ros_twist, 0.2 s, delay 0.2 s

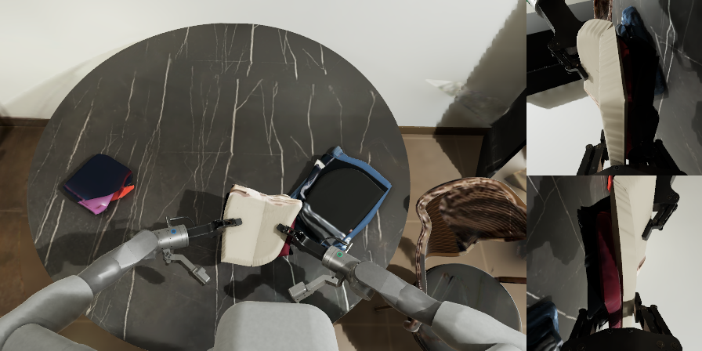R 425 -8 161, 52 81 -26, 4 28 96, 35. L 434 122 162, 40 -88 -26, 4 30 -95, 33. Camera 19 34 1240, 47 2 -88, 8 -100 2

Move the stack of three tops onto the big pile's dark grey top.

right_twist: {linear: {x: 0.025, y: -0.052, z: -0.001}, angular: {x: -0.02, y: 0.00, z: -0.06}}
right_gripper: {position: 0.028}
left_twist: {linear: {x: 0.028, y: -0.052, z: -0.001}, angular: {x: -0.02, y: 0.00, z: -0.06}}
left_gripper: {position: 0.027}
